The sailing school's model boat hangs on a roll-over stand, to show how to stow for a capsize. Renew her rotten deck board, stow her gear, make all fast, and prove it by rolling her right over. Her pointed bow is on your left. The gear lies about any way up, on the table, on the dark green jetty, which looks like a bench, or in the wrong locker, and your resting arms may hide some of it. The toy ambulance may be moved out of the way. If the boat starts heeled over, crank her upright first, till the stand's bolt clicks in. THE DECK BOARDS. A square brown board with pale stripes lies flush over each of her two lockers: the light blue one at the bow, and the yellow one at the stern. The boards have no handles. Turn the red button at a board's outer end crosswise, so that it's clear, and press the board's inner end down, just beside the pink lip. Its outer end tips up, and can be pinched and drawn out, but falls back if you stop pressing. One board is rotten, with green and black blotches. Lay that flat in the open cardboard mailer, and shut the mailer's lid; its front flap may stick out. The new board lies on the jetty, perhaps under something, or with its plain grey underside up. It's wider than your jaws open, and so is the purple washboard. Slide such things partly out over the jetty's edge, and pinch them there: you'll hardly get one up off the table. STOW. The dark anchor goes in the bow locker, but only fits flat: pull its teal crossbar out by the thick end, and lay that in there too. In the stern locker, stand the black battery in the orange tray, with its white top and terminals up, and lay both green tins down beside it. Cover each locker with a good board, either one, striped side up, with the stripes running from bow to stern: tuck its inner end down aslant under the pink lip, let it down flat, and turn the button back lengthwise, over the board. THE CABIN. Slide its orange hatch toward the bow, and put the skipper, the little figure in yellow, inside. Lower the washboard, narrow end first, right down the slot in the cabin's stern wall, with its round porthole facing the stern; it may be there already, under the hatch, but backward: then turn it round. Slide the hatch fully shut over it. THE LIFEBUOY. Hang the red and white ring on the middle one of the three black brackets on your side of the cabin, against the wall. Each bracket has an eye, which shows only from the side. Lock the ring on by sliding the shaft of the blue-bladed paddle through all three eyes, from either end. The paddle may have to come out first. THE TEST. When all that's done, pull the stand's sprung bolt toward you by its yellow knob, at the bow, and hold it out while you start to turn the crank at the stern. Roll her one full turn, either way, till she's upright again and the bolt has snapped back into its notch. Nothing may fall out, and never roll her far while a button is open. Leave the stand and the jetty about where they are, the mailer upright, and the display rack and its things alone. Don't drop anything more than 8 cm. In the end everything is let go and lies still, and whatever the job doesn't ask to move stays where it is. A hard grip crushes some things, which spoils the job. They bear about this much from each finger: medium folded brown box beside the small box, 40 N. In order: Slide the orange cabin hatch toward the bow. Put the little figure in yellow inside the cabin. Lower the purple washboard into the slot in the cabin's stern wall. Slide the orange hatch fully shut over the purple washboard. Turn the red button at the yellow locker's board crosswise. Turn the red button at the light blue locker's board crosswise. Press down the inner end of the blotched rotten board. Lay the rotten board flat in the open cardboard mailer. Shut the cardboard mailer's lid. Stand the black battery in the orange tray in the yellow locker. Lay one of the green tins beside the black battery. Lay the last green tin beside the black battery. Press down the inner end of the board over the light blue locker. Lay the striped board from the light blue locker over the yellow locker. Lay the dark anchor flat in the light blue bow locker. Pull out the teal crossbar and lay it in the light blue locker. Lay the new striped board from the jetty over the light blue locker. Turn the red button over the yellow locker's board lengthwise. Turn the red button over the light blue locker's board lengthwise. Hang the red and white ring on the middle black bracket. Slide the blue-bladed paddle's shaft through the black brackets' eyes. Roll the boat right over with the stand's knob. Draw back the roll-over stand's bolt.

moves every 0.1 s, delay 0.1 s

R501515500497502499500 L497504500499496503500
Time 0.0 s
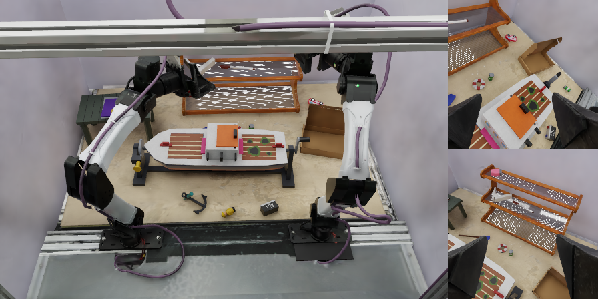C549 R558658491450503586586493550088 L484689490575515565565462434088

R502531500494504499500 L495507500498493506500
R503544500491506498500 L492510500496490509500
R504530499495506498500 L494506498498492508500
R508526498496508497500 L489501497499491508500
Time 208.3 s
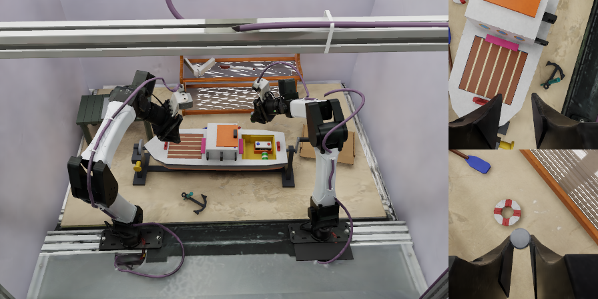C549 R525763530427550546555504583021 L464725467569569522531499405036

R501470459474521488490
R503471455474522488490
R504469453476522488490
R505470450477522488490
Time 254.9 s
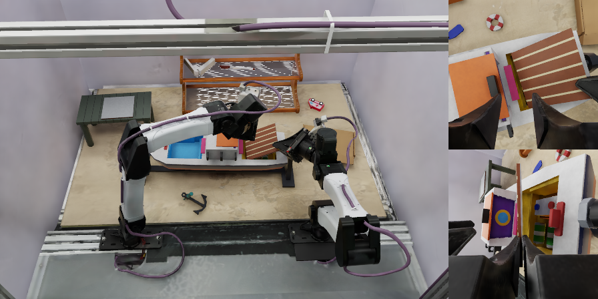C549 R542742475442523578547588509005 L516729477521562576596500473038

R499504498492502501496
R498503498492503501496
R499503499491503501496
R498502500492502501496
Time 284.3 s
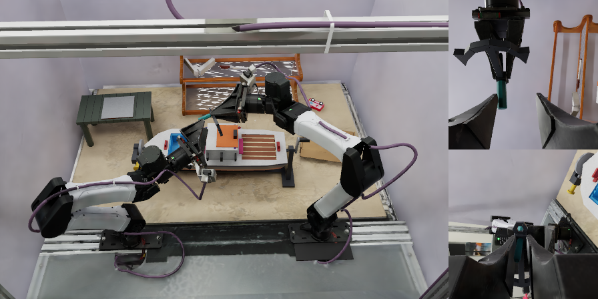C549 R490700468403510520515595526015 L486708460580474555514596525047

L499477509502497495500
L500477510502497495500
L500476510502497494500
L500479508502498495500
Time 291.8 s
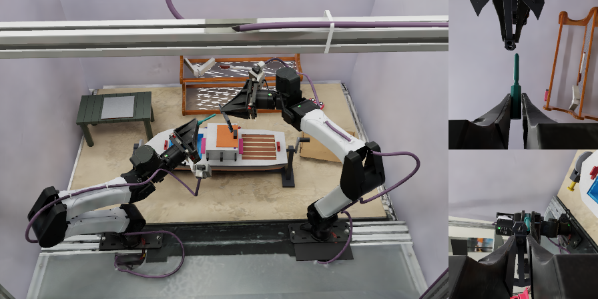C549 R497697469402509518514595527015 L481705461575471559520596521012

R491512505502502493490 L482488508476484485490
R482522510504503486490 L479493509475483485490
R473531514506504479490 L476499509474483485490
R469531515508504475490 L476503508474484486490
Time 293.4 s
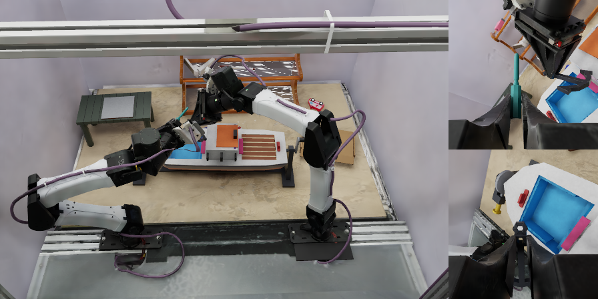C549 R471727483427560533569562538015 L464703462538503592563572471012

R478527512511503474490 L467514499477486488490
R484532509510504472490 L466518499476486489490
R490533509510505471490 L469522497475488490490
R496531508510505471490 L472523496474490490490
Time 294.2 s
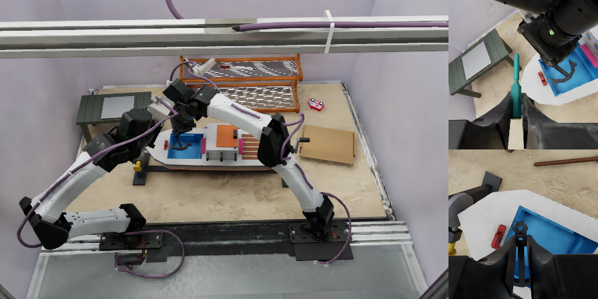C549 R456747491461578549589520540015 L444709463517535592587539470011

R518511496505503482490 L491515491480498491490
R520498495503501488490 L492515491480499490490
R514487498504501494490 L491509493484499492490
R511487498504500496490 L491507494485498491490
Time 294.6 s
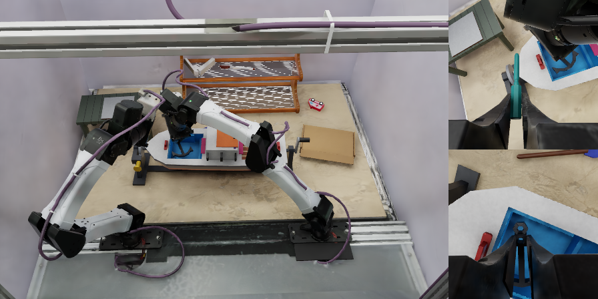C549 R457754491474582551592506539015 L437713462512549586593525472012

R509489497503500496490 L497507492485501491490
R508489497502500497490 L496505493486500491490
R506489496 L496503495489500494490
R501490497 L500504494490502495490
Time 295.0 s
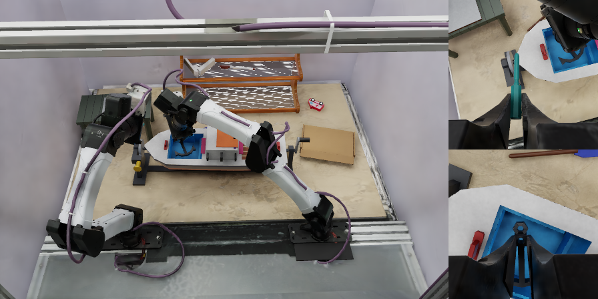C549 R460754491477582553592501538015 L433715462511559580596513477012

R500493498 L500502494490502495490
R499493499 L496500495490501495490
R499493500 L494500496490499495490
R498493501 L496501495490501496490
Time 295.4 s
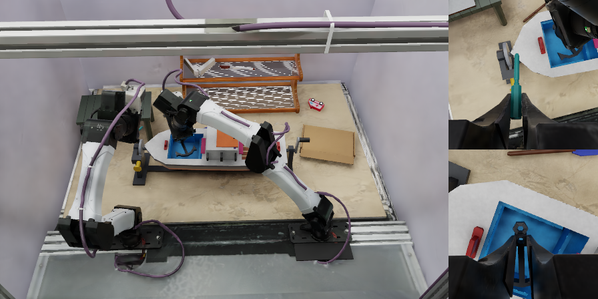C549 R460753490478582553592500538015 L431716461513565575598505479012

R498493501 L499501495493503497490
R498493501 L501499495496504499490
R499496501 L503498495498504500490
L503498496499504501490
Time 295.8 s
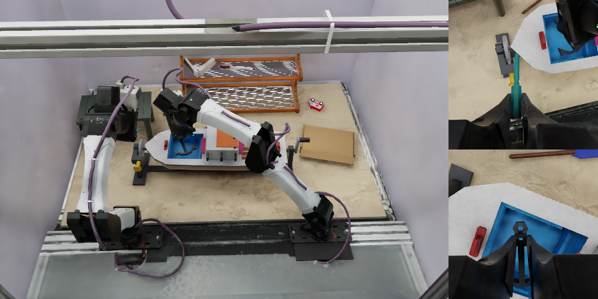C549 R460752490477581554592501538015 L430717461514569571598499481012

L502497497499503501490
L501497498499503501490
L501497498
R500503500 L501498499
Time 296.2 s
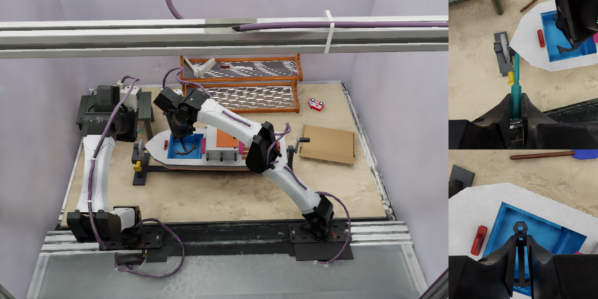C549 R460751490477581554592501538015 L430717461515570570598499480012

R500503500
R500504500
R500504499
R500503499
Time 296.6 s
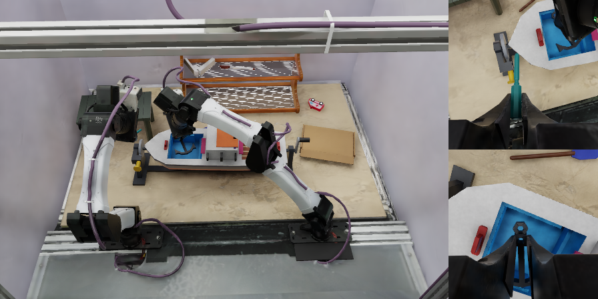C549 R460751490477581554592501538015 L430716460516570570597500478012

hold
R498498501
R498498500
R498499500
R498498500
R498499500
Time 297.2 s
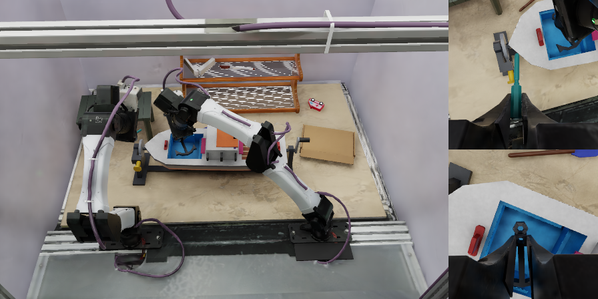C549 R460752490477581554592500538015 L430716460516570570597500478012

hold
hold
R499507500
R499513501
R499516500
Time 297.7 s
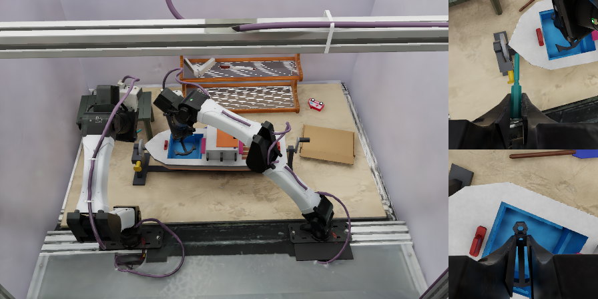C549 R460752490477581554592501539015 L430716460516570570597500478012

R498516501
R496514501
R498513501
R499511500
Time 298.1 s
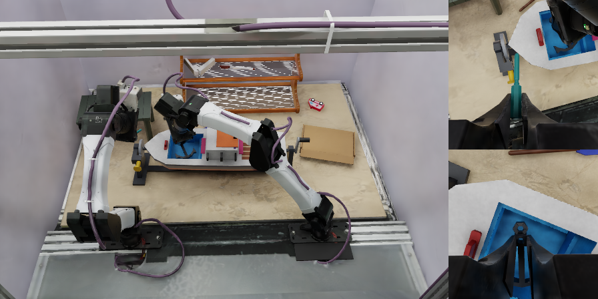C549 R460757490477581553592501539015 L430716460516570570597500478012

R500510500
R501511500
R501511500
R501509500
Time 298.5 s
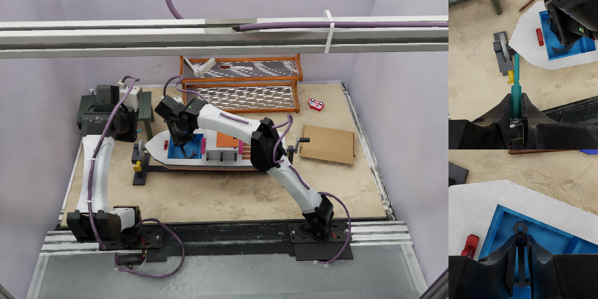C549 R459759490477581554592501539015 L430716460516570570597500478012

R501506499
R501504499
R502503498
R503504498
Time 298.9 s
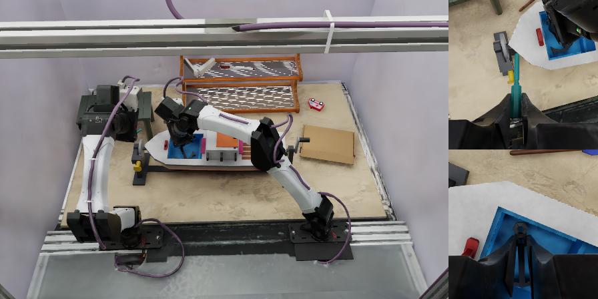C549 R459761491476581554592502539015 L430716460516570570597500478012

R503504498
R503503499
R502502499
R501501500
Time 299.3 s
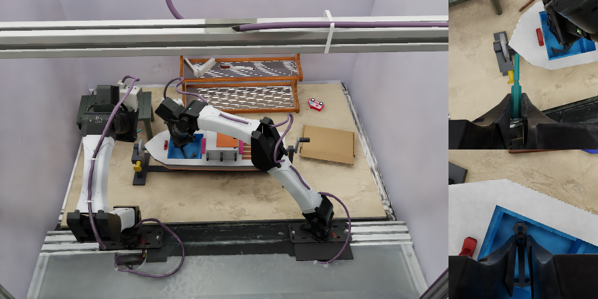C549 R459761490476581554592501539015 L430716460516570570597500478012

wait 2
R501500499501500500514
R501499499501500500508
R501499500501500500507
R499497501
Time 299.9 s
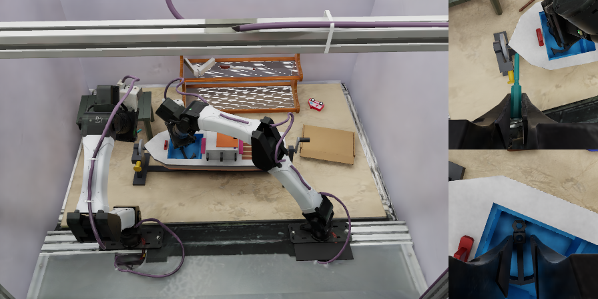C549 R460761490477581554592501539024 L430716460516570570597500478012

R499499501
hold
hold
hold
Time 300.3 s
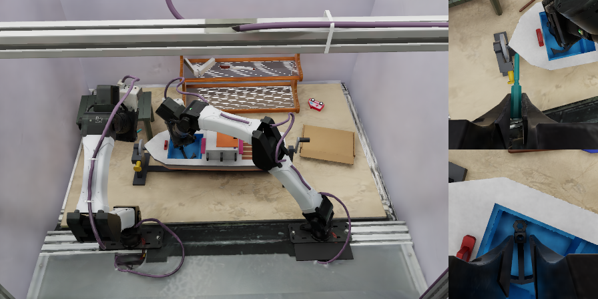C549 R460761490476581554592502539023 L430716460516570570597500478012

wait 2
R501487500
R501474500
R501460500502500502500
R500457500503500504500
R514477492 L510509506500503500490
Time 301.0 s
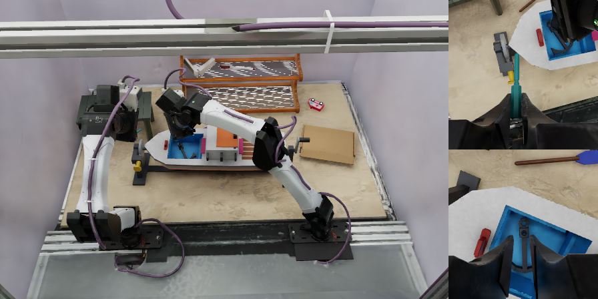C549 R458749491471577557592506539023 L430716460516570570597500478012

R526484483498500496500 L520518513500505500490
R533478478499500496500 L529527519500508500490
R526476482 L522529517498504500490
R528477486 L520529519499502500490
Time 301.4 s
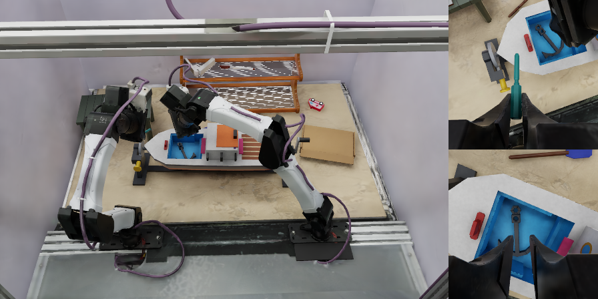C549 R463745488473578556592504539023 L436718462522569569595500470012

R533485490 L521528521499502500490
R541494491499501497500 L527534523499505500490
R531493496 L522529518498504500490
R530488499 L522528520499504500490
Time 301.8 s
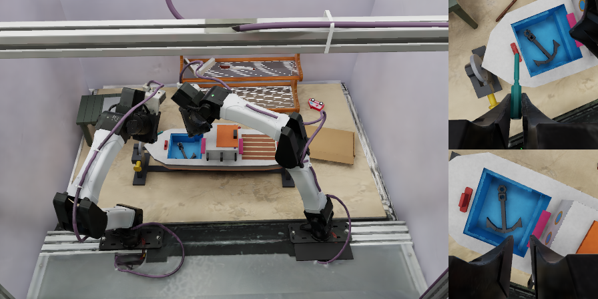C549 R475737481473578556592503539023 L445727468527570566593500462012

R532487503 L524528521500504500490
R540491502 L529533522499506500490
R532493502 L523531517499505500490
R531492500499500499500 L522530518499505500490
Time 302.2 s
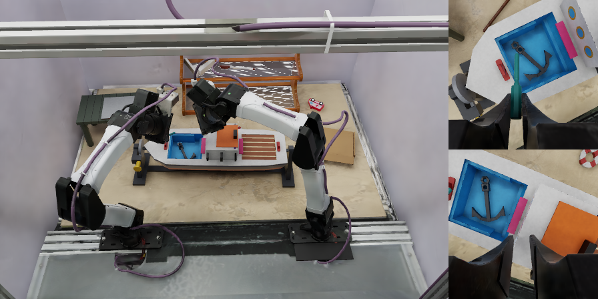C549 R486732480473577558593504538023 L453734474531571564590500456012

R532494499 L524529518500505500490
R539499497498499497500 L530533520499507500490
R533500498497499498500 L524532515499506501490
R534498498498498498500 L513523509499503501490
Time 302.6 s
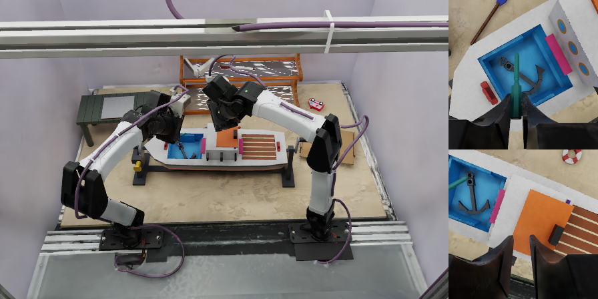C549 R497727479473576560593504536023 L461740480535571561587500450012

R535499497497498498500 L503513503
R541503495497498497500 L500507500
R532503497497498497500 L498509498
R533503495497497497500 L497510497
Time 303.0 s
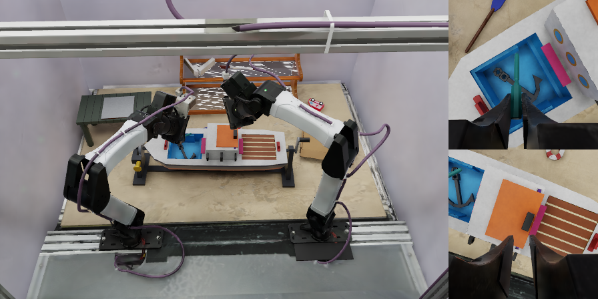C549 R507724479473575561593505536023 L464742482537570561586500449012

R534505494496497497500 L497511496
R539510493495497496500 L497511496
R533509494495498496500 L497509496
R527510492496497496500 L498504498
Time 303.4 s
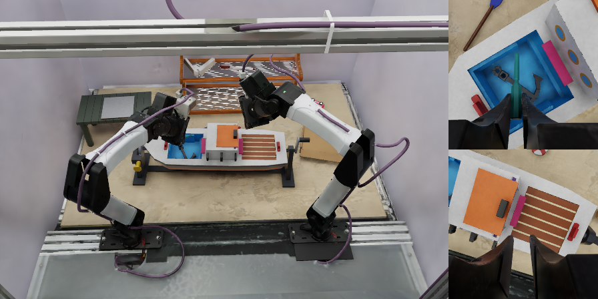C549 R520722477473573562594505535023 L464745481536571561586500449012

R521515492495497496500
R519520492495497496500
R516518494495497496500
R512514496496497497500
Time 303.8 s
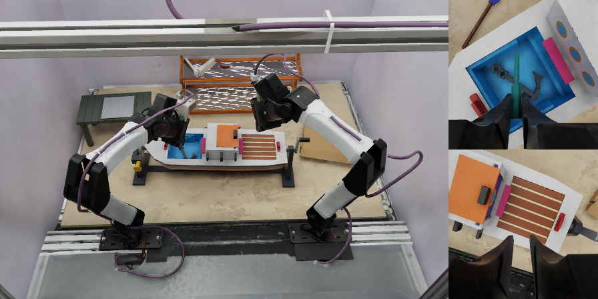C549 R528723474474574562594504535023 L464745481536571560586500449012

R508511498496497498500
R506512499496498498500
R505512499495498498500
R505512499496498498500
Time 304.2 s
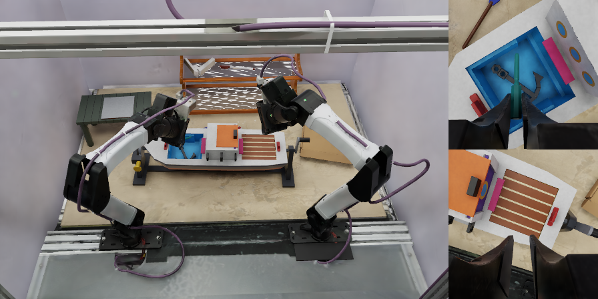C549 R532723472473574562593504536023 L464745481536571560586500449012

R506512499496498498500
R504512500496498498500
R500510501496498498500
R497509503496498498500
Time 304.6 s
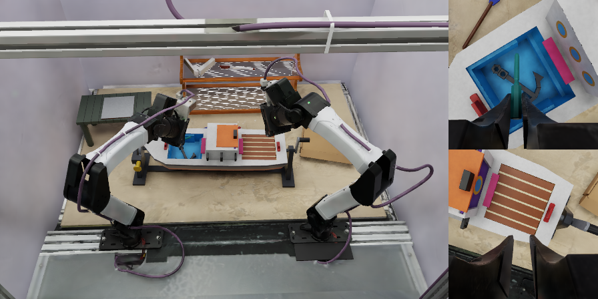C549 R535724471474574562593503536023 L464745481536571560586500449012

R496510503495498498500
R496510503495498498500
R496510503495498498500
R497509503496499498500
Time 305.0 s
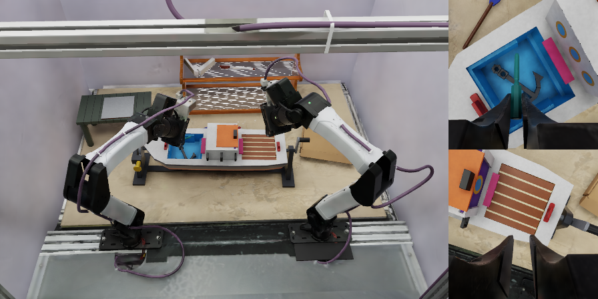C549 R535724471473574562593504536023 L464745481536571560586500449012

R497507502497499498500
R498503501
hold
hold
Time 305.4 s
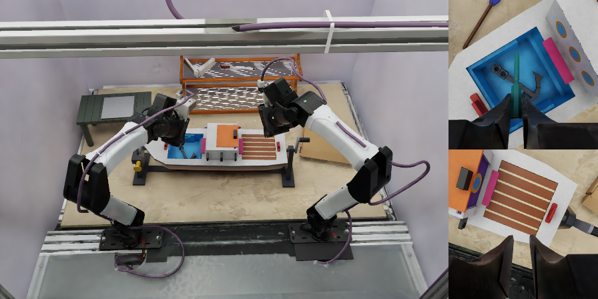C549 R534727472474576559593503537023 L464745481536571560586500449012

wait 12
L500508500
L500515500
L500517500
L501515501
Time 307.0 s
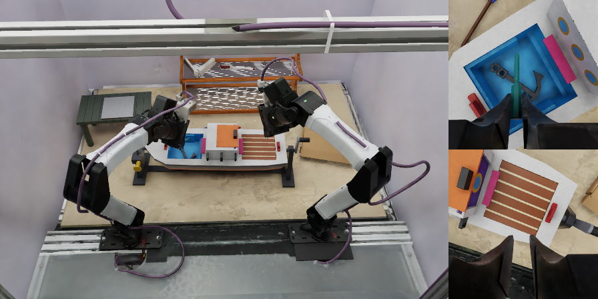C549 R534727472474576559593503537023 L463748480535572559586500449012

L502509504
L503508505
L502507505
L502504504
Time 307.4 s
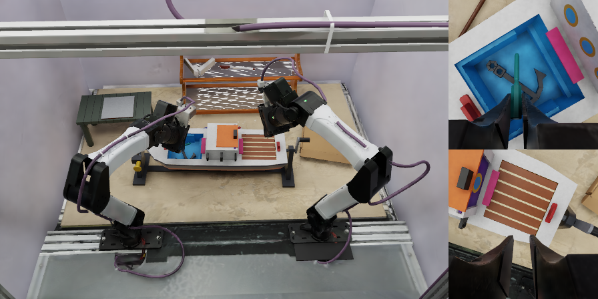C549 R534727472474576559593503537023 L463752480535573559586500449012

L502504504
L502506503
L502509503
L501507502
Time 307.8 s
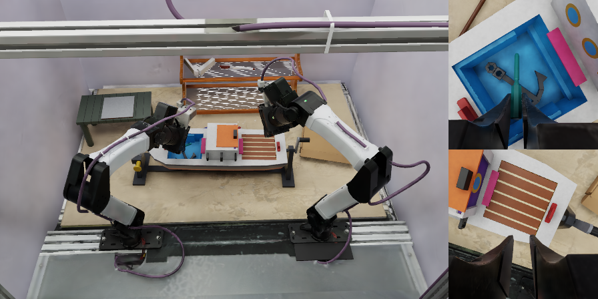C549 R534727472474576559593503537023 L463754480536572560586500449012

L501504503
L502501503
L502501503
L501502502
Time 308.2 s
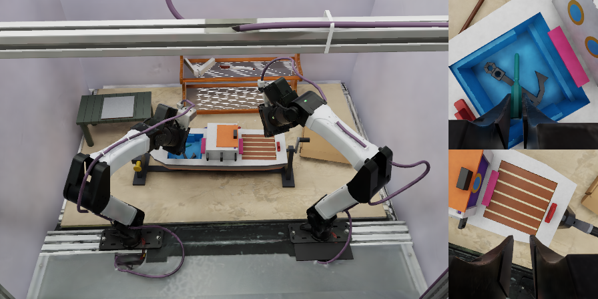C549 R534727472474576559593503537023 L463755481536571560586500449012

L501502502
L501502501
L501502500
L500502500
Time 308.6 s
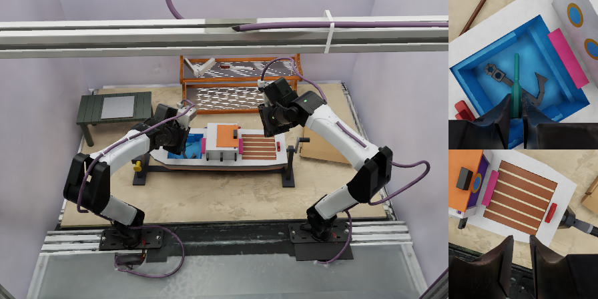C549 R534727472474576559593503537023 L464755481536571561586500449012

L500502500
L500502500
L500502500
hold
hold
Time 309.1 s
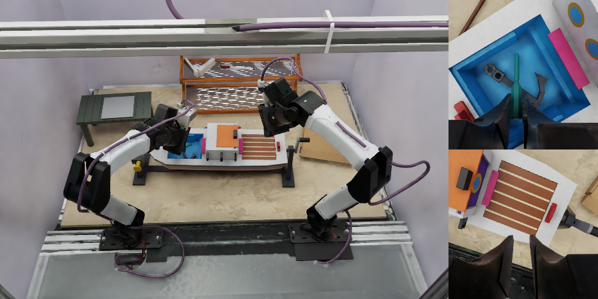C549 R534727472474576559593503537023 L464755481536571560586500449012

hold
L500499500500500500514
L500499500500500500508
L500499500500500500507
hold
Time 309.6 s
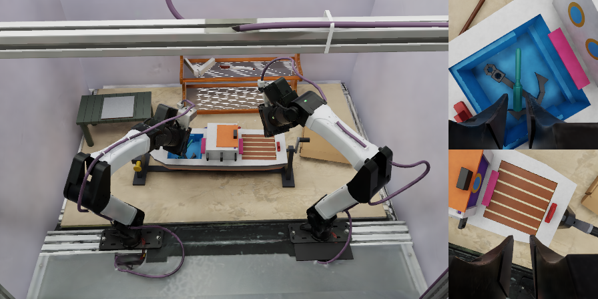C549 R534727472474576559593503537023 L464755481536571560586500449022

hold
hold
hold
L500486500
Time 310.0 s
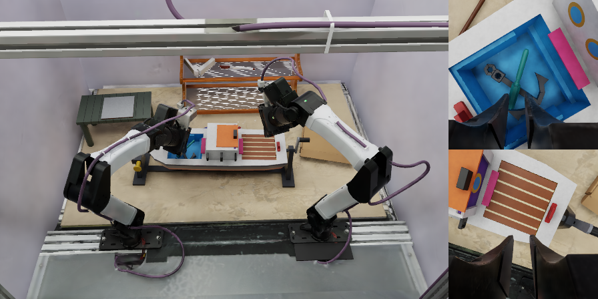C549 R534727472474576559593503537023 L464755481536571560586500449019

L500472499
L499459499
L500449501
L499463499
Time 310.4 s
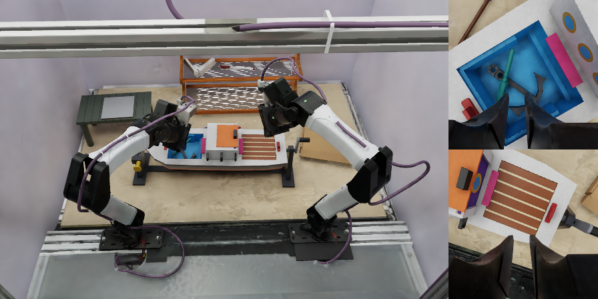C549 R534727472474576559593503537023 L464749482536571561586500449019

L497481495
L496497493496500502500
L496499494496500502500
L499496496
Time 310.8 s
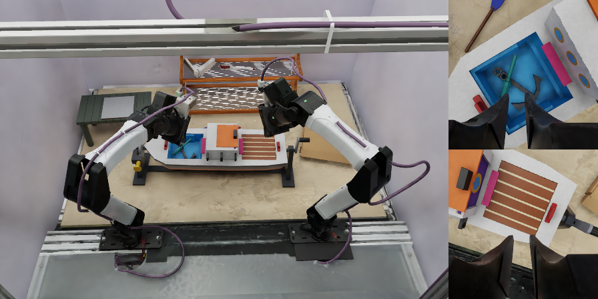C549 R534727472474576559593503537023 L464743482536571561586500449019

L500494498
L500493499
L500494501
L500497500
